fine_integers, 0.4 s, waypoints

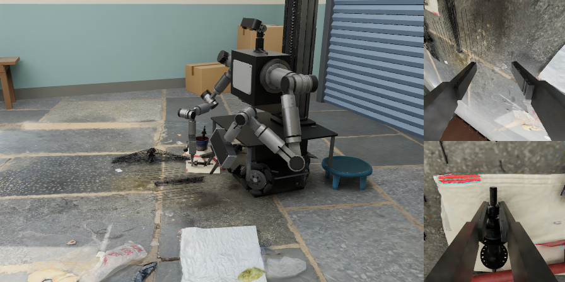R 257 -322 30, 2 -1 -100, -27 -96 0, 13. L 345 241 255, 26 -48 -84, -1 87 -50, 46. Camera 862 1675 937, -32 -88 -34, -94 34 0
25711,-32159,2986,31063,-4238,260,1287,34530,24110,25470,-1144,27942,-7404,4618

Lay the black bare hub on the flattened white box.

25809,-31903,2608,31051,-4202,223,0,34354,23961,25445,-1122,27943,-7430,4694
